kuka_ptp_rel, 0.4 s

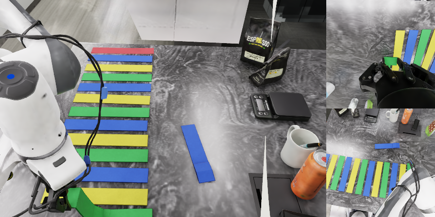R joints -40 -3 -15 -117 0 113 -47, 307 -435 133, 0 3 -100, 15 99 3, 49. Camera 472 -766 711, 11 71 -70, 99 -14 1

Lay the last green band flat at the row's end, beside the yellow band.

PTP_REL {A1 -1.36, A2 -1.70, A3 -1.36, A4 -7.13, A5 -0.61, A6 5.58, A7 -2.37}
GRIP(9.6)
